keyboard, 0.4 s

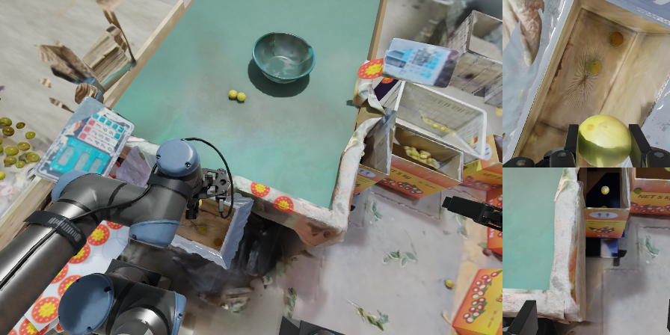R 452 413 107, 13 87 47, 95 2 -31, 87. L -101 720 190, 0 100 -2, 6 -2 -100, 36. Camera 1240, 9 91 39, 100 -9 0

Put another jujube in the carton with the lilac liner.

L> a3 f3 s6 e1 x36
